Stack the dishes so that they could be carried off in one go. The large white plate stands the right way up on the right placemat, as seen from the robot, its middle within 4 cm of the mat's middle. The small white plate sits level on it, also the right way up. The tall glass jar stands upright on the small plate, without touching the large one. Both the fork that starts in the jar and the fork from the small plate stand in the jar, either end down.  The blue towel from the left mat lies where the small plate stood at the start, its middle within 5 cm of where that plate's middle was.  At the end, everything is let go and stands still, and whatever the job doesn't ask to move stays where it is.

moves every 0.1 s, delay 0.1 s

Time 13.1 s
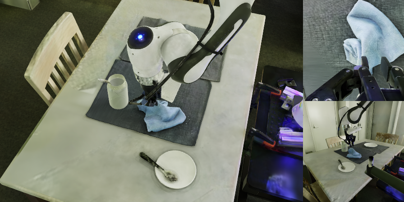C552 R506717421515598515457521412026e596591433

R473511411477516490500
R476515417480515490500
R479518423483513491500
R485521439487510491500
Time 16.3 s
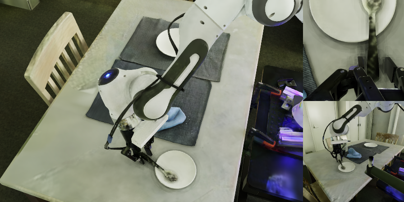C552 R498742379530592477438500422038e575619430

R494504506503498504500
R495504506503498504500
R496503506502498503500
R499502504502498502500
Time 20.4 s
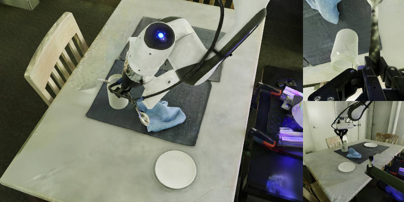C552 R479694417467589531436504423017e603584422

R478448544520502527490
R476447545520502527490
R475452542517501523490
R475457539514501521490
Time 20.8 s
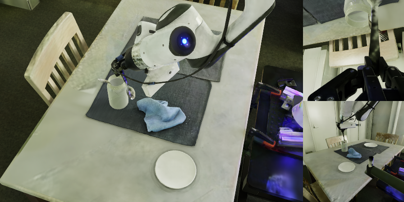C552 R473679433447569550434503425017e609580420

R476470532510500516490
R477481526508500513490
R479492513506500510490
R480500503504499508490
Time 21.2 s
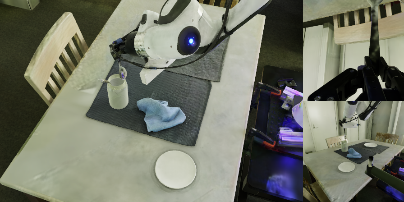C552 R470672446439555557433502426017e610580421

R482502496503499506490
R483502494502499505490
R483499494502500505490
R483497494502500504490
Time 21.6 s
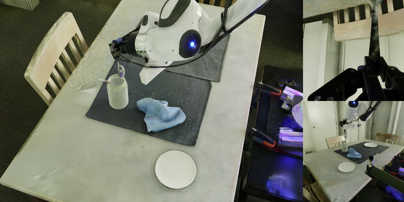C552 R470673447437553558433502426017e609580422

R484496494502500504490
R484496495502500504490
R485497496502500503490
R488499498
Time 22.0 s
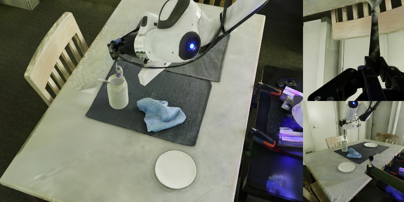C552 R468672446436550558433501425017e608581421

R492500500
R496500501
hold
R502499501
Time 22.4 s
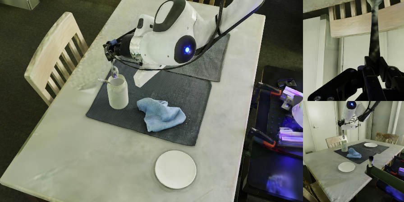C552 R465672445436549558433501426017e606582421

R503499500
R503499500
R503499500
R503499500
R503499500
R503499500
R503499500
R504509499
R505520498
R507538496
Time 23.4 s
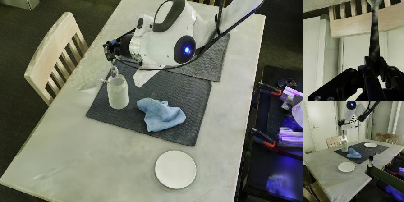C552 R465673446435549558433501426017e605582421

R507554494
R506564493
R505569493
R502562493
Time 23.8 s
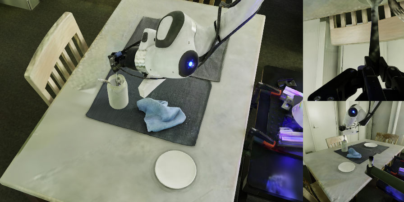C552 R468686444435549558434501425017e602585421

R501554494
R499541495
R497530496
R495518497
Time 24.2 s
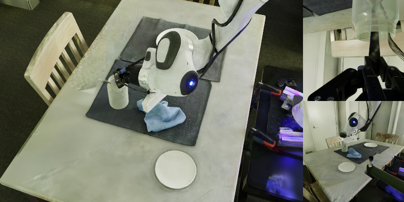C552 R471702443436550558433502425017e596590420

R494510498
R493505498
R493504498
R494504498
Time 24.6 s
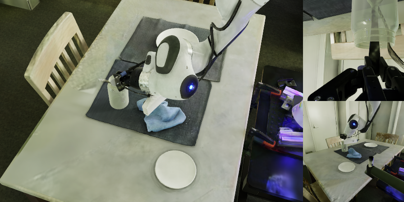C552 R470704443436550558433501426017e594591420

R496504498
R498503499
hold
hold
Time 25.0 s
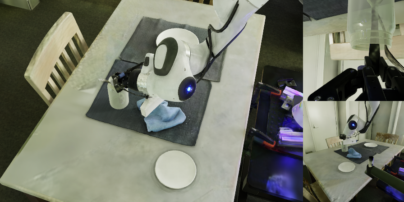C552 R469706442436549558433501426017e593592420

hold
hold
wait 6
R501499500500500500514
R501499500500500500513
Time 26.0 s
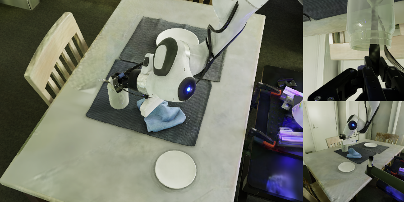C552 R469706442436549558433501426017e593593420

R501499500500500500513
R501499500500500500506
R505491498
R508483495
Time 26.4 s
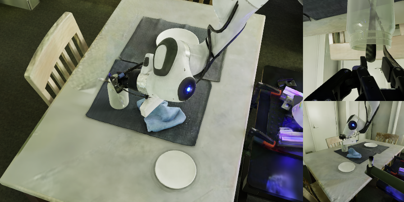C552 R469705442436549558433501426030e593592420

R517470486501498499500
R527461479503497496500
R546471464508491490500
R561484452512487485500
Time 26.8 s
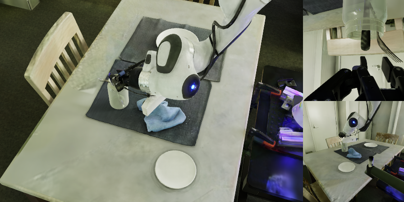C552 R470699438433548557436501423030e597588419

R571502445516483481500
R575513444519481479500
R573518447521479479500
R569519451523477478500
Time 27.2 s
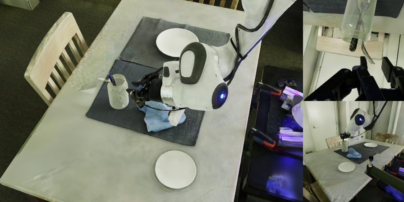C552 R487699420431551551453522414030e607581415

R564519453524475479500
R561519455525473479500
R558519455526472481500
R556518455527471482500
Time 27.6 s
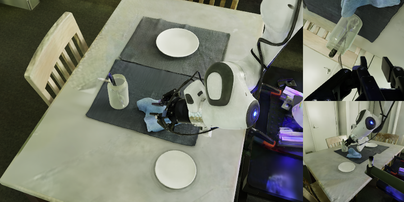C552 R505707404430556544484548414030e613579411

R554519454527470483500
R553520453527470484500
R552521452527470486500
R552523451527470487500
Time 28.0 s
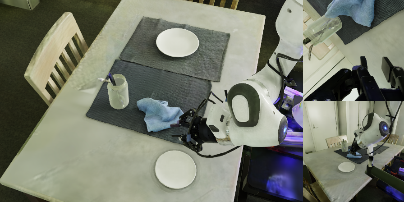C552 R521715389427558537518568429030e615578407

R552527450527471488500
R551532449526472488500
R546537453523476490500
R540539458520481491500
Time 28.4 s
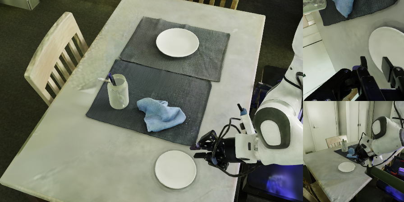C552 R537722373423558528544579457030e616579401

R529540469516486493500
R520540477513490494500
R508534486510494495500
R500529491507496496500
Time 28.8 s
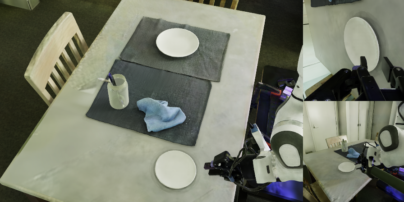C552 R547731364422558524553581476030e611584394

R496521494505498497500
R495514496504499498500
R496509497503499498500
R496507498503499499500
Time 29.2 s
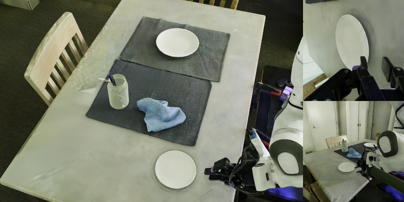C552 R547736362422558524555581480030e607587391

R497505499
R497506499
R498505499
R498504499
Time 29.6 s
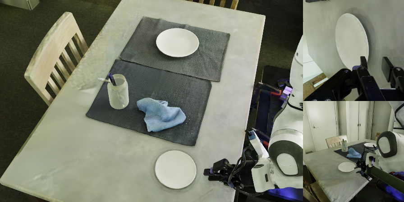C552 R547736362422558524555581481030e606588391

R500503499
hold
hold
hold
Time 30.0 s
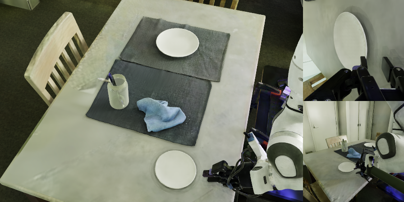C552 R546738362423559524556581483030e605589390

R500498502
R500498502
R500498502
R501498501
R501498501
R501498501
R498501502500501500492
R495504503500501500492
R489510505500501500494
R484515506
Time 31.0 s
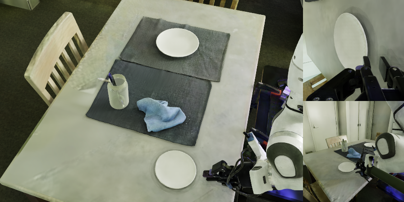C552 R546737362423558525556581482021e605589390

R479516506
R475515505
R475513504
R477511504499498498500
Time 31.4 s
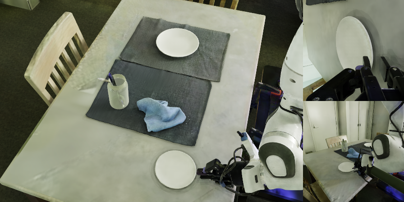C552 R541739365423557527554582482022e602591390

R482510503498498498500
R486509501498497497500
R491509500498497497500
R495509499499497497500
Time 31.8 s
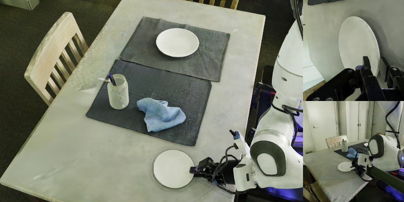C552 R536740366422557527554582482022e601592391

R497509498499498498500
R498508498499498498500
R498508498498498498500
R498508498498498498500
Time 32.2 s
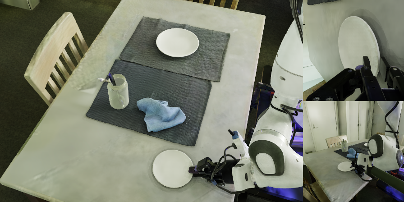C552 R535740366422557527554582482022e600592391

R498508498498498498500
R499506499
R500504499
R502504499
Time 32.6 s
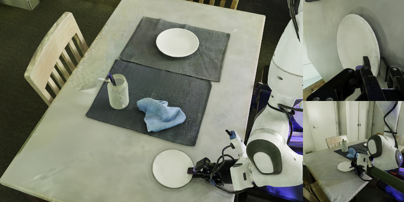C552 R534741366422558525555582482022e599593392

R503504499
R503504499
R503504499
R503504499
R503504499
R503504499
R503504499
R503504499
R503504499499500499478
R503504499499500499478
